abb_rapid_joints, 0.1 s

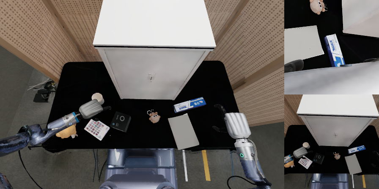R joints 4 -56 3 -109 -87 84 -17, 316 -394 280, 40 43 -81, 91 -5 42, 96, tips -12 78 136, -17 158 142, -21 85 84, -35 80 71, -51 87 61. L joints -42 -68 7 -77 112 62 -20, 364 209 165, -8 -24 -97, 68 -73 12, 84, tips -17 86 131, -12 155 137, 6 84 83, 22 84 71, 39 90 64. Camera 193 -25 891, 38 0 -93, -1 -100 0
T_ROB_R: MoveAbsJ [4.0,-55.8,3.1,-108.8,-87.3,84.0,-16.8], vmax, fine, tool0;
T_ROB_R: g_MoveTo 96.0;
T_ROB_R: Set_thumb [-11.9,78.4,135.6];
T_ROB_R: Set_index [-16.8,158.3,141.8];
T_ROB_R: Set_middle [-20.7,85.3,83.9];
T_ROB_R: Set_ring [-34.9,80.5,71.4];
T_ROB_R: Set_little [-51.0,87.4,60.6];
T_ROB_L: MoveAbsJ [-41.8,-67.6,7.2,-76.5,112.4,62.1,-19.9], vmax, fine, tool0;
T_ROB_L: g_MoveTo 83.9;
T_ROB_L: Set_thumb [-17.3,86.1,131.1];
T_ROB_L: Set_index [-11.6,155.2,137.4];
T_ROB_L: Set_middle [6.3,83.8,83.3];
T_ROB_L: Set_ring [22.4,84.2,70.9];
T_ROB_L: Set_little [39.4,90.2,63.8];

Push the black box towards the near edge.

T_ROB_R: g_MoveTo 95.2;
T_ROB_L: MoveAbsJ [-48.4,-72.7,9.5,-67.8,116.8,61.6,-28.2], vmax, fine, tool0;
T_ROB_L: g_MoveTo 81.2;
T_ROB_L: Set_thumb [-17.3,86.1,131.2];
